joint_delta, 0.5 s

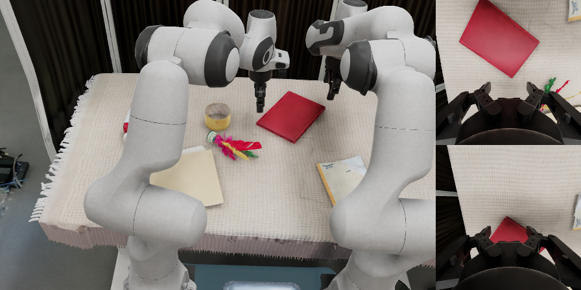R joints 0 41 1 -88 3 128 42, 708 -230 100, 0 5 -100, -100 -3 0, 85. L joints -13 35 -9 -99 3 134 21, 630 5 97, 0 -5 -100, -100 -4 0, 85. Camera -516 67 1098, 68 5 -73, 7 -100 0

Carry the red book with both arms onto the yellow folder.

R497554501493501561494500 L490564506507508558493500
